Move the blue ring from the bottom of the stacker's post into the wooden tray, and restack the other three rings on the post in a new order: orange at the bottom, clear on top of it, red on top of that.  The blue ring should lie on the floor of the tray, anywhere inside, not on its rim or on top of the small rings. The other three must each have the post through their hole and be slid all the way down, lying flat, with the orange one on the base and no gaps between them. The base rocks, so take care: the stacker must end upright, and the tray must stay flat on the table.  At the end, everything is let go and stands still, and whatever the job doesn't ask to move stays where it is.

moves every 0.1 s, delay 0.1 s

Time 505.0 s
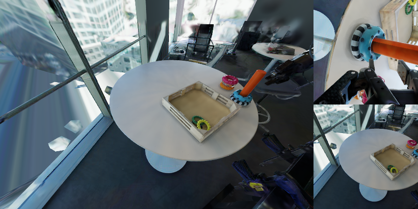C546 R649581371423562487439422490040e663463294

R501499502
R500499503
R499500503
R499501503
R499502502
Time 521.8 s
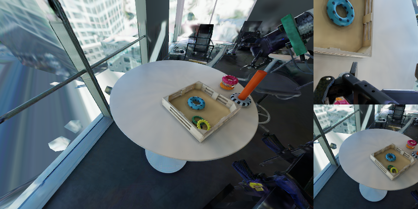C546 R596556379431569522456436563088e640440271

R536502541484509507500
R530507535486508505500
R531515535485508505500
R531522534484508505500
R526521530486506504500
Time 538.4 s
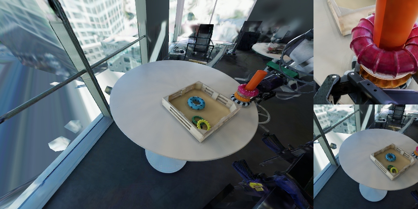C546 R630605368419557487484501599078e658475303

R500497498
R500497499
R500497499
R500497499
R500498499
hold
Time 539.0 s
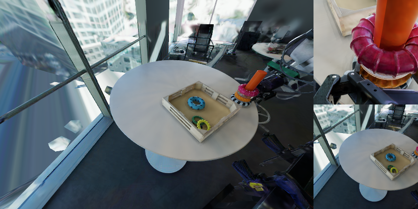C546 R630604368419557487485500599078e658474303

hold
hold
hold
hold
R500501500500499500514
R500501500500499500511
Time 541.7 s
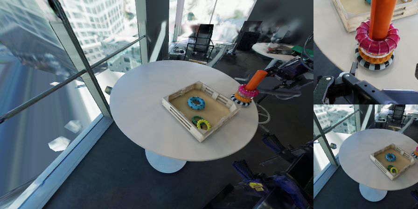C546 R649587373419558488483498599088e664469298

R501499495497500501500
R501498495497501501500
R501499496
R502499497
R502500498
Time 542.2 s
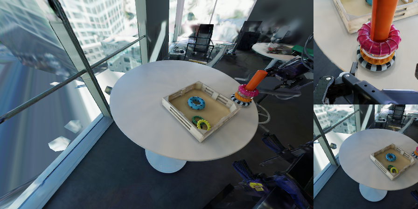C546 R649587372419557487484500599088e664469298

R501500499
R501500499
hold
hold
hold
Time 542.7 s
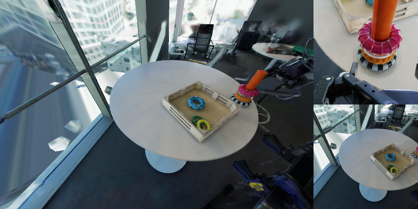C546 R650587371419557487484501599088e664469298

hold
hold
hold
hold
hold
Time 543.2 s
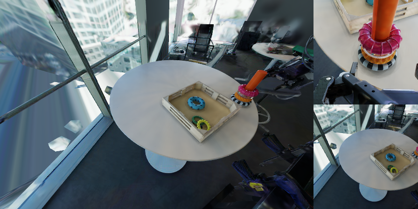C546 R650587371419557487484501599088e664469298

hold
hold
hold
hold
hold
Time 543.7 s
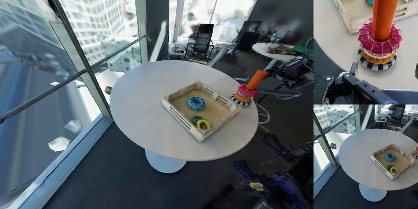C546 R650587371419557487484501599088e664469298

done
